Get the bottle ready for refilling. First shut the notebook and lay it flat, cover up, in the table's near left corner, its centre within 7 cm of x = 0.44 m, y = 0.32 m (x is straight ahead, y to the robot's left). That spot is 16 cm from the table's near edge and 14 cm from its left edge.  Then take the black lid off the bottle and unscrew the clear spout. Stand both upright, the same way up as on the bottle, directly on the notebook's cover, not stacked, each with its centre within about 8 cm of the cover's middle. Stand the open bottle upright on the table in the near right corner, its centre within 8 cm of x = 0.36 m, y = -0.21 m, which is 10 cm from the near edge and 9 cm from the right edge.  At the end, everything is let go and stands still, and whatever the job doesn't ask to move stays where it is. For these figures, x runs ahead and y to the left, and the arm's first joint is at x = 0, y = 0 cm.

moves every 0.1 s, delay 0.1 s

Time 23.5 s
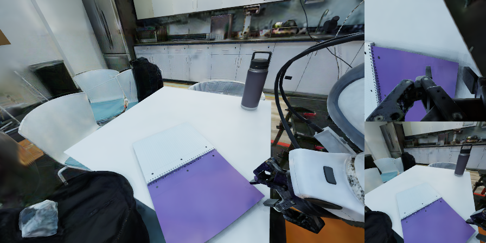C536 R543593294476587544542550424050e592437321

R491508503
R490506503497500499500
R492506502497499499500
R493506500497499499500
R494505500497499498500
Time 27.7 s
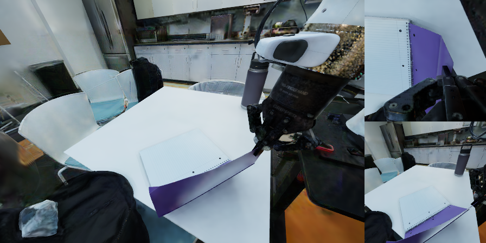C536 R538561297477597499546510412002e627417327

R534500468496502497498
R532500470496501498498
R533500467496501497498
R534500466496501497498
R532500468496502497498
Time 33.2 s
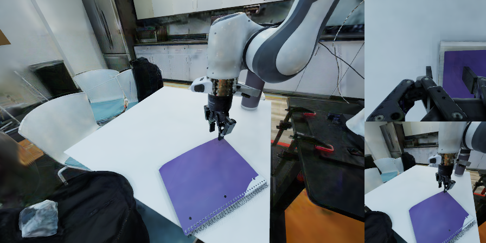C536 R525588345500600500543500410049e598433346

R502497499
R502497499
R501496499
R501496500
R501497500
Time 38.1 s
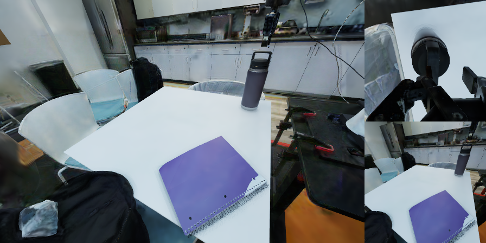C536 R584525408498600499440498420049e658415322

R505497515501501497500
R503498514
R502498512
R501498512
R501498512
R501498512
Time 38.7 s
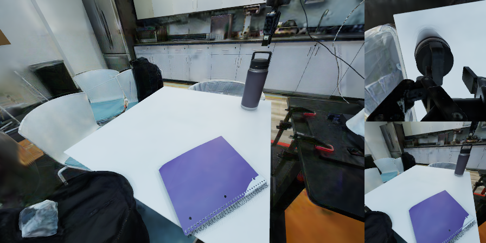C536 R585524409498600500439498421049e658415323

R501499510
R500500507
R499501504
R498501501
hold
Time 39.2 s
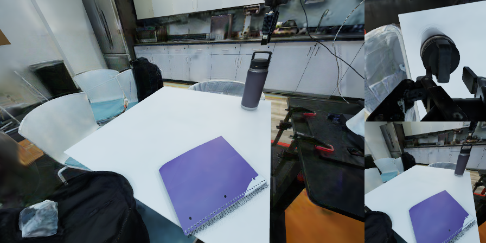C536 R585524412500600500439500421049e656415324

hold
hold
R501499499
R501499499
hold
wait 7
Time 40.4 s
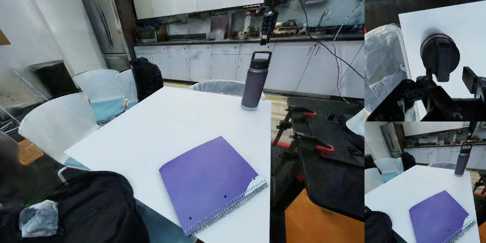C536 R585524412501600500439500420049e655415324

hold
R501501499
R501501499
R500509499
R500515499500499501500
R499519500500498501500
R497520503
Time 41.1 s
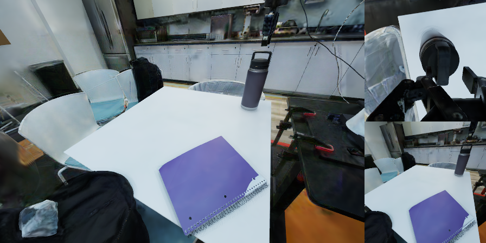C536 R586526410501600499439500420049e655415324

R495519506501497502500
R494518507501497502500
R494517508501496502500
R494516508501496502500
R494516508501496502500
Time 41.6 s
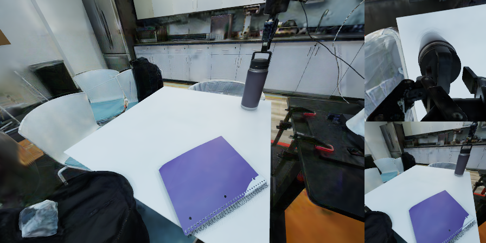C536 R586531410501600499440500420049e654414326

R494514508501496502500
R494511508501496502500
R494508508501496502500
R494506507501496502500
R494505507501497502500
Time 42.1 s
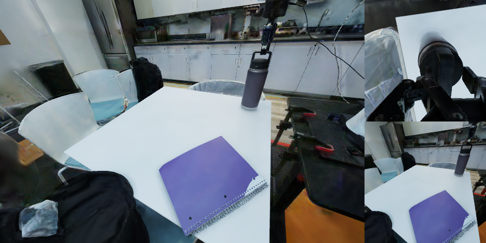C536 R586533410501600499441500419049e653414327

R495505506
R496504504
R497502502500499501460
R497500500500499500460
R498498500500500500460
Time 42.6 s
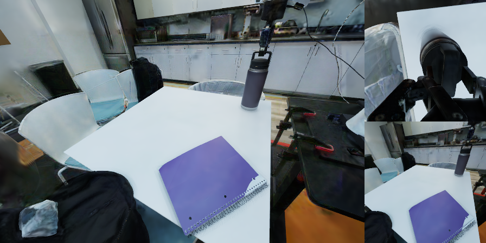C536 R585535412500600500443500418037e652414329

R498498500500500500463
R499498500500501500472
R500498500500501500479
R500498500500501500480
R500498500500501500480
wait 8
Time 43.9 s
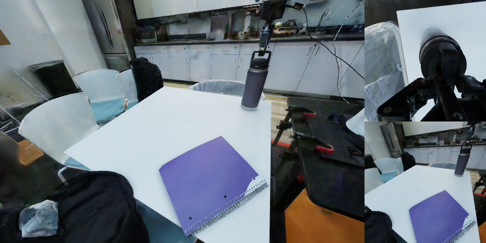C536 R585534412500600500443500418021e652414328

R500482499
R500465498
R496460493
R492460487
R483473474
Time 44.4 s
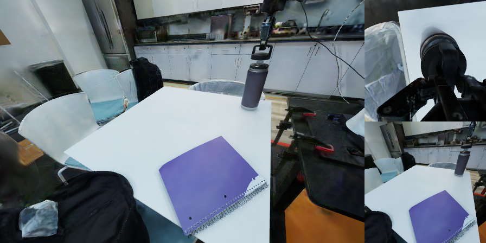C536 R584525412500600500442500419021e654415326

R476486464
R480495468
R479501466
R479504464
R477505460
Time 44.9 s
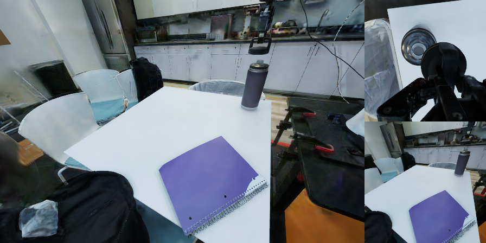C536 R575521402500600500442500418021e657415322

R475508456
R474510456
R475513457
R475516460
R474520462
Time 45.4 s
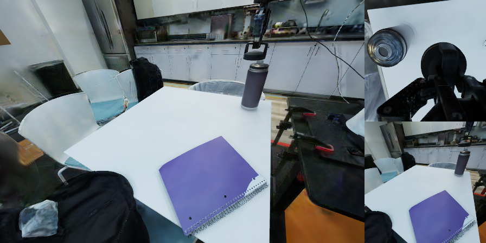C536 R566523388501600499442500418021e656415322

R473523464
R472527465
R471529465
R471529466
R470529465
